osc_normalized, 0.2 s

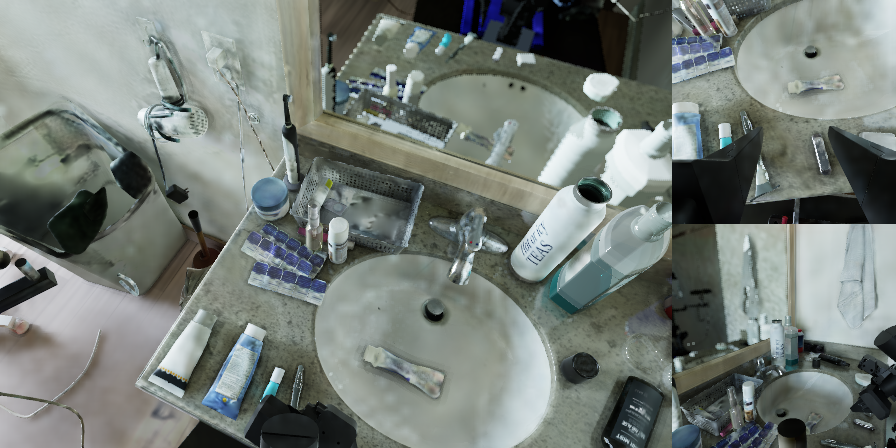R 215 36 90, 65 1 -76, -14 -98 -13, 60. Camera 153 1 755, 47 21 -86, 40 -92 0

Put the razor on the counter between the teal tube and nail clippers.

[0.013, -0.051, 0.307, -0.065, -0.005, 0.015, -0.40]
